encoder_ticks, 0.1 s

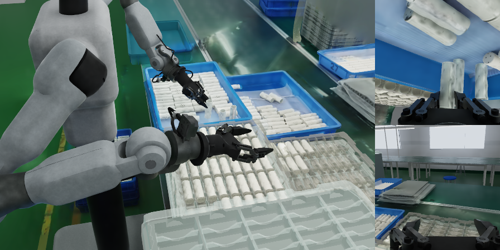R joints 68 -56 -102 137 52 -25 -15, 418 -334 380, 94 25 -23, 26 -97 0, 89. L joints 136 23 -48 -103 105 31 -12, 434 205 159, 51 -72 -47, 78 62 -10, 25. Camera 85 -1005 926, 18 80 -57, 98 -21 0
2818,1412,892,3610,2644,1766,1872,89,3598,2307,1498,878,3241,2397,1911,25

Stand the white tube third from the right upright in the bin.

2818,1412,892,3610,2644,1766,1872,89,3690,2320,1438,926,3259,2445,1906,15
